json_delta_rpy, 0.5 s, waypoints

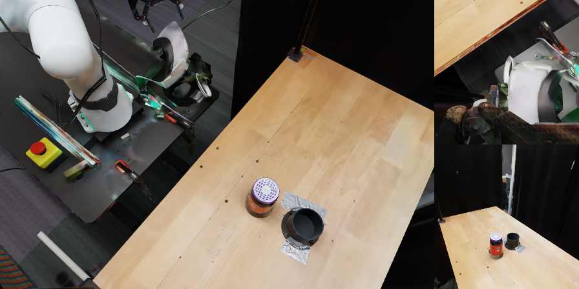R 40 263 236, 55 -9 -83, -46 -86 -21, 87. Camera 591 -141 795, -30 34 -89, 75 67 0

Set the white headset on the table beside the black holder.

{"arm": {"position": {"x": 2.6, "y": 7.3, "z": -69.7}, "rotation": {"roll": -1.6, "pitch": 1.9, "yaw": 0.1}}}
